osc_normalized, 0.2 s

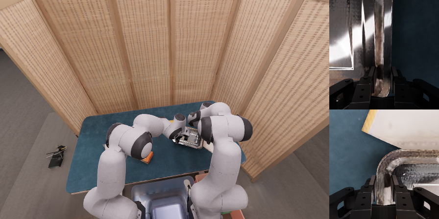R 547 -345 57, -1 1 -100, -92 39 1, 20. L 457 -136 56, 0 1 -100, -92 39 1, 20. Camera -121 -10 1131, 66 -3 -75, -8 -100 -3

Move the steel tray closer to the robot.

[-0.001, 0.001, 0.001, 0.003, -0.002, -0.003, 1.00, 0.001, 0.000, 0.000, 0.000, 0.000, 0.000, 1.00]
